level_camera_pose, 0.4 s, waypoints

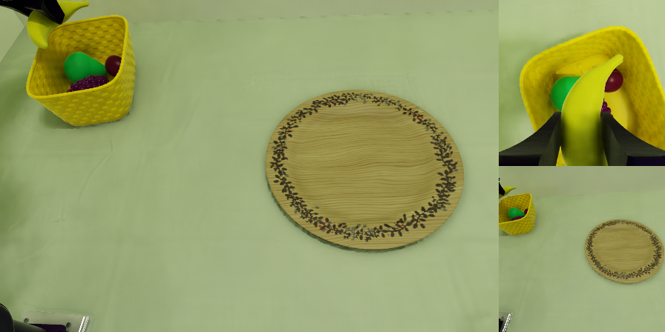R -385 335 556, 7 94 33, 96 3 -27, 35. Camera 511, -10 83 55, 99 11 0
R404584389507594533596503473035

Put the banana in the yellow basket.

R403585387500595530600498506000
